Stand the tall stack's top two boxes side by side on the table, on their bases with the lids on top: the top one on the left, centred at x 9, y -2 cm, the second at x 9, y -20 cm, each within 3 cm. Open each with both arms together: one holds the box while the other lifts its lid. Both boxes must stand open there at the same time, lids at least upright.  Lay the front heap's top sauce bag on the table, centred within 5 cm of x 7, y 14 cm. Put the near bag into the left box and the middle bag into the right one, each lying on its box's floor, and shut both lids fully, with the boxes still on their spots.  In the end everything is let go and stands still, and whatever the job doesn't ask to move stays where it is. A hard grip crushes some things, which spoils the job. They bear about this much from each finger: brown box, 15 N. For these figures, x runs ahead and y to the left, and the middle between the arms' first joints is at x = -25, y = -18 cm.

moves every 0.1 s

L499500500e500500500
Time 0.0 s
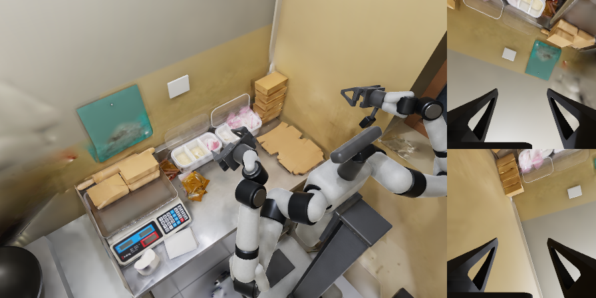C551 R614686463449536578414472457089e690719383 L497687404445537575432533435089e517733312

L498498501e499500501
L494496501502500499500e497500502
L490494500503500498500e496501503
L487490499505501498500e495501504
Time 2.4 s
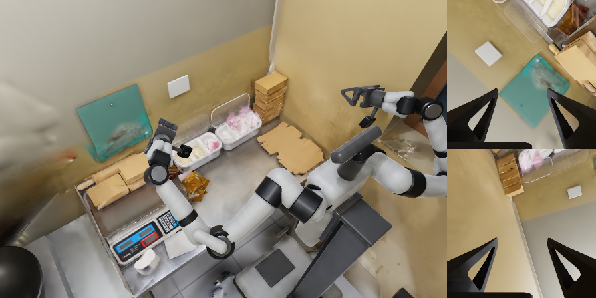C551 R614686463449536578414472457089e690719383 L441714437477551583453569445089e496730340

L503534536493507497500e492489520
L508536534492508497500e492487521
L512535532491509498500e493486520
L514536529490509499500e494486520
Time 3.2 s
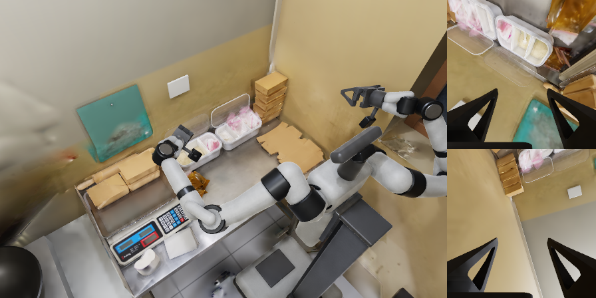C551 R614686463449536578414472457089e690719383 L454754457499578562441550436089e492721355

L518534505488510503500e499484515
L517532500488509504500e500484514
L514529496487509504500e500485513
L510526492487508505500e501485513
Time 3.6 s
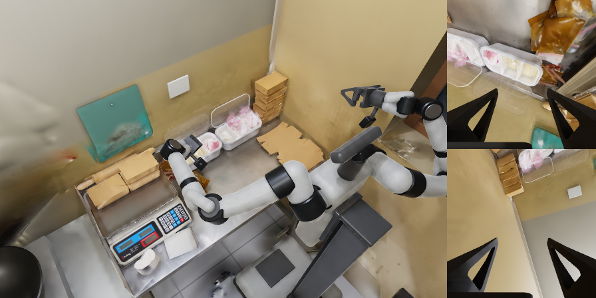C551 R614686463449536578414472457089e690719383 L461771455502590544431533436089e492715360

L508523490488508505500e501485511
L507520488489508505500e502486509
L503518485489507505500e502487508
L501515484490506505500e502487507
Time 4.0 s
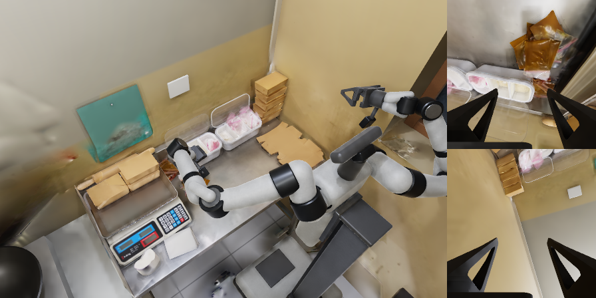C551 R614686463449536578414472457089e690719383 L464782448499596527422517439089e493711364

L498512484491505505500e502488506
L497508485492505505500e502490505
L496505487493504504500e502491505
L497504489494503503500e502492504
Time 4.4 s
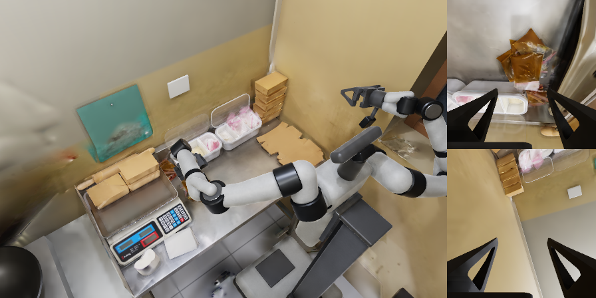C551 R614686463449536578414472457089e690719383 L463788440495599515418504443089e493707366

L497502491496503503500e501493503
L497500494497502502500e501495502
L497498498e501497502
L497497500e500497501
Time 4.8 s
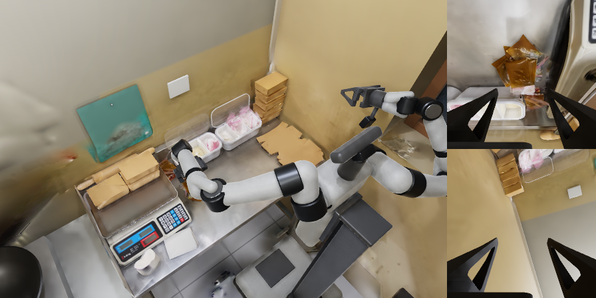C551 R614686463449536578414472457089e690719383 L463789438493599510417500445089e494706366

L499497501
L498496503
L498496503
L498496503
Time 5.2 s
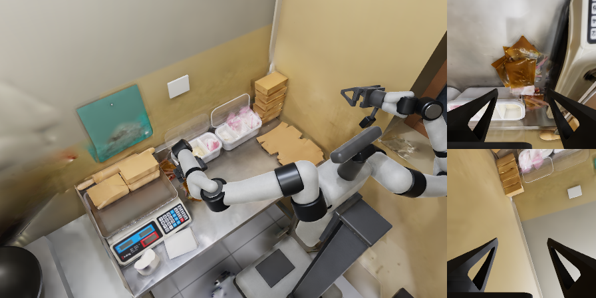C551 R614686463449536578414472457089e690719383 L463789438493599510417500445089e494706366

L499497502
L499499501
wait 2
R501498500e500499500
R503491499503501499500e501497500
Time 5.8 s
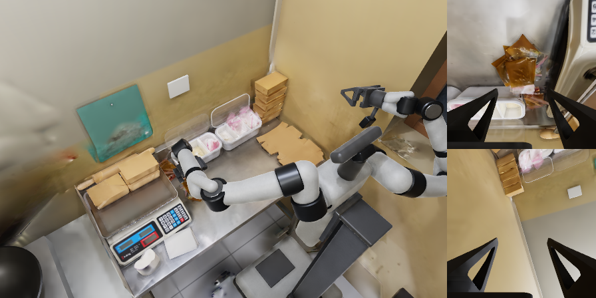C551 R615685463449535579414472457089e690719383 L463789438493599511416500445089e494705366

R506481496506502498500e502495500
R509473493509503496500e503492500
R510467490511504495500e503489500
R510460486514505494500e504487500
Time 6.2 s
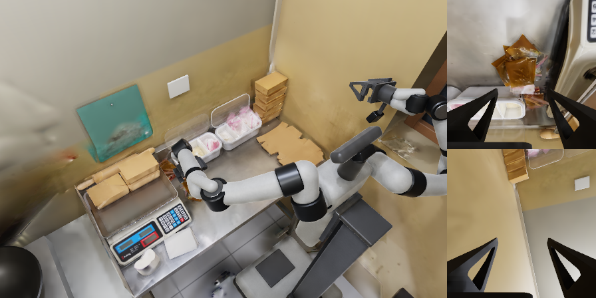C551 R619675461454527585411480458089e691717383 L463789438493599511416500445089e494705366

R509456481516505493500e504485500
R508453475517505493500e504484500
R507451469519505493500e504483500
R505450463520506492500e504483500
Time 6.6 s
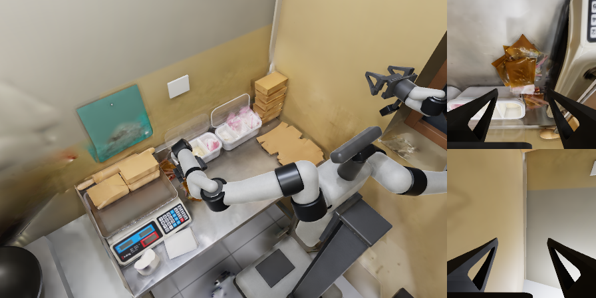C551 R624651449464504593407500464089e693710383 L463789438493599511416500445089e494705366

R504451458521506492500e503482500
R501453454522506492500e503482499
R499458450522506493500e502483498
R497463446522505493500e502484499
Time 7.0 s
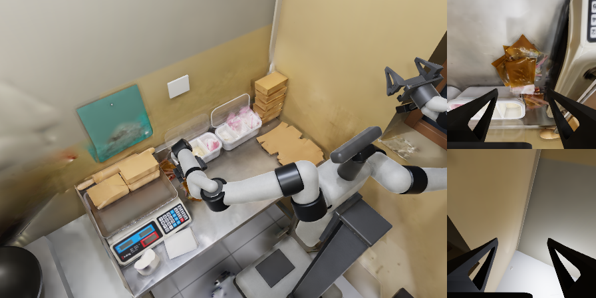C551 R625631428472476593405519476089e694704382 L462789438493599511416500445089e494705366

R496468445522505493500e501485499
R496473444522505494500e501486499
R495479445520505495500e501487499
R495485448519504495500e500488500
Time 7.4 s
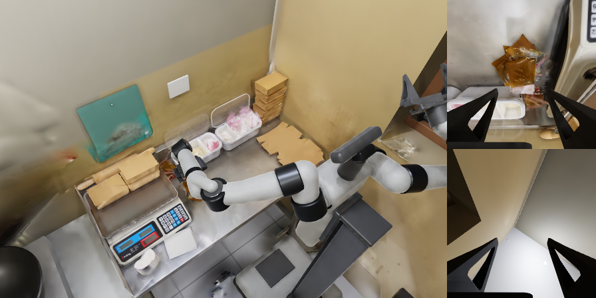C551 R625620404476450583405530491089e694699381 L462789438493599511416500445089e494705366

R494490453517503496500e500490500
R495494457516503497500e500491500
R496496462514503497500e500493500
R497499471511502497500e500494500
